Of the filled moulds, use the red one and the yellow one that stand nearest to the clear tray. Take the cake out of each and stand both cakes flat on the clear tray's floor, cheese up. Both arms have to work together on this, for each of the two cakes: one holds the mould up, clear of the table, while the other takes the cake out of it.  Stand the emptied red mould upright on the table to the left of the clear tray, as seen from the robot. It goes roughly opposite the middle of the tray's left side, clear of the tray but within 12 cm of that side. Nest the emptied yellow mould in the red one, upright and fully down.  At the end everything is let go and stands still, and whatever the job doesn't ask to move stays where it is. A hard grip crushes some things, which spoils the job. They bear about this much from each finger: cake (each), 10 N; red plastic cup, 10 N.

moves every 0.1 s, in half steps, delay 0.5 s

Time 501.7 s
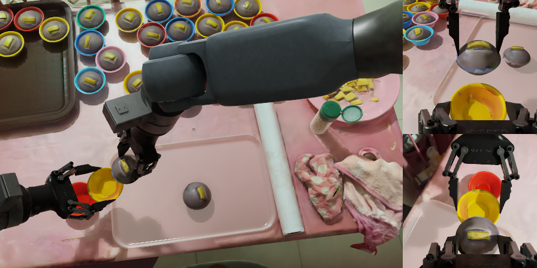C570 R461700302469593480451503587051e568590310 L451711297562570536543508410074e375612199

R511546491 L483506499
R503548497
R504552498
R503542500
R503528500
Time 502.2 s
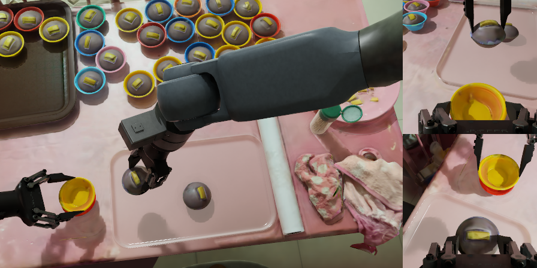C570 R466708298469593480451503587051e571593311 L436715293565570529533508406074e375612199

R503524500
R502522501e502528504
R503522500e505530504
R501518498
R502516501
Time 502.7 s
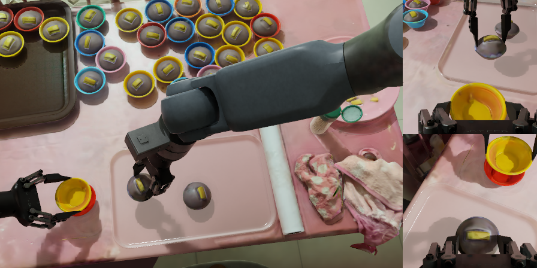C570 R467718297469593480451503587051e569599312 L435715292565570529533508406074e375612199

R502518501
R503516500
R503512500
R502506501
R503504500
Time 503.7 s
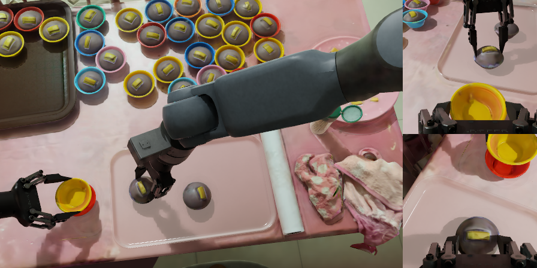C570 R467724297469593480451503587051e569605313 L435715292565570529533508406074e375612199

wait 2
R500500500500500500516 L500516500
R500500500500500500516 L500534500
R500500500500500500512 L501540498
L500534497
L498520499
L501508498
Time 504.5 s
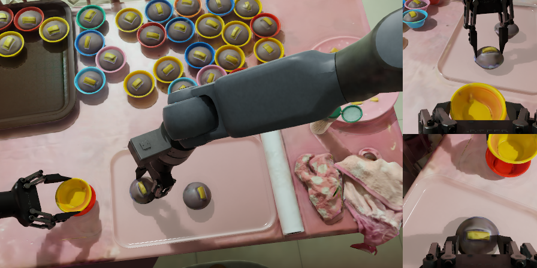C570 R467724297469593480451503587052e568605313 L435715293565570529533508406074e374613199

L502502501500500500514
L502502501500500500511
L502502501500500500508
hold
hold
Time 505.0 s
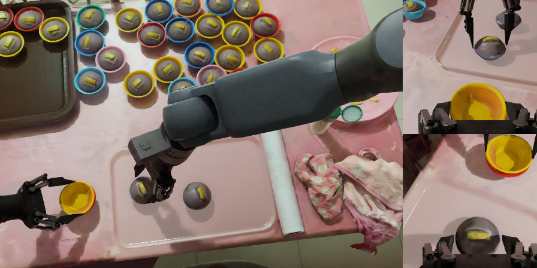C570 R467724297469593480451503587066e568605313 L435722292565570529533508406074e374614203

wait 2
R500478500
R500456500
R506432505
R513426506e532458490
R513436506e529462491
R522440508 L494486498
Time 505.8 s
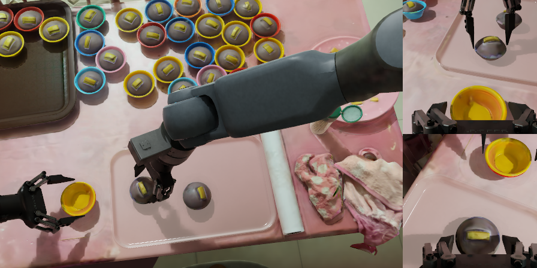C570 R467724297469593480451503587066e569604313 L435722293565570529533508406084e374615203

R535440511 L488472495
R537442515 L484464497
R526456509 L474462494
R518468507e512464486 L465462489
R513476503e505466488 L462468492
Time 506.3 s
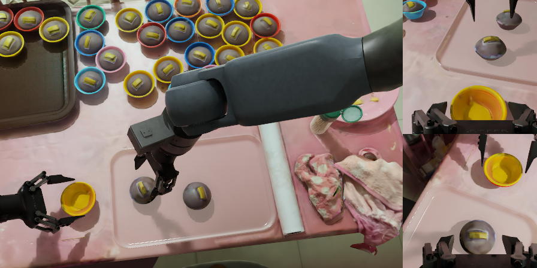C570 R470710297470593480451503587066e574596311 L435722292565570529533508406084e374614202

R515482504 L470474495
R512488502 L479480498
R506494502 L480482499
L483484496
Re493486496 L483486499
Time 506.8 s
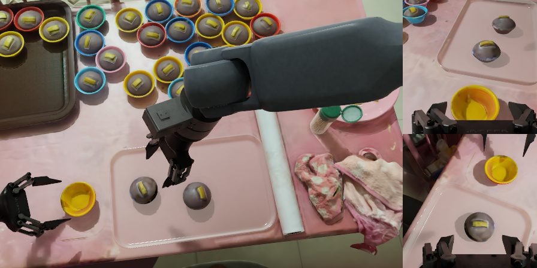C570 R477699300469593480451503587066e582587307 L429714290565570528533507406084e375611197

Re490484497 L486488498
L486488498
L484488497
L487488500
L493492502
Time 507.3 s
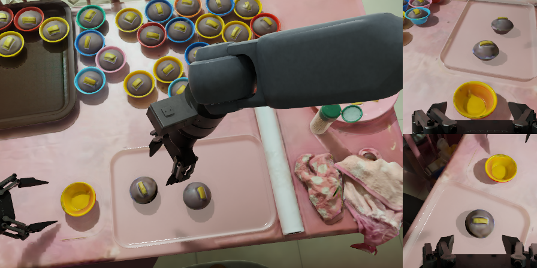C570 R478697300469593480451503587066e583584306 L424711288565570528533507406084e376610194

L496494502
L499496502
L499496502
L499496502
L499496502
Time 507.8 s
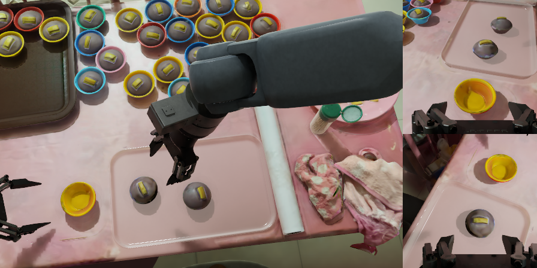C570 R478697300469593480451503587066e582583306 L422709287565570528533507406084e376609193

L499496502
hold
hold
hold
hold
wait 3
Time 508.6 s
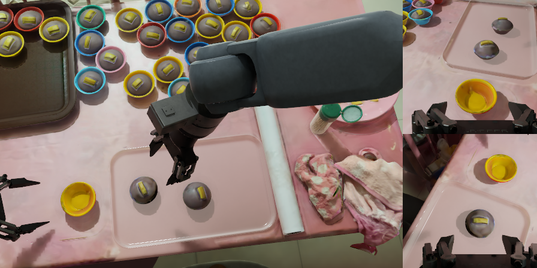C570 R478697300469593480451503587066e582582306 L421709287565570529533508406084e376609193

hold
hold
hold
hold
hold
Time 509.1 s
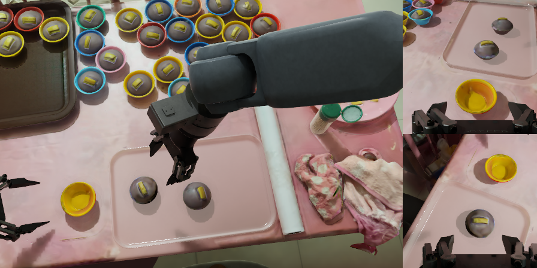C570 R478697300469593480451503587066e582582306 L421709287565570529533508406084e376609193

hold
hold
hold
hold
hold
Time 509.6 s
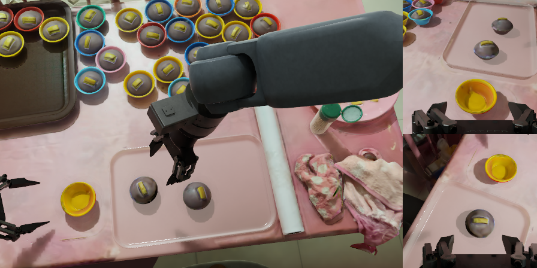C570 R478697300469593480451503587066e582582306 L421708287565570529533508406084e376609193

done
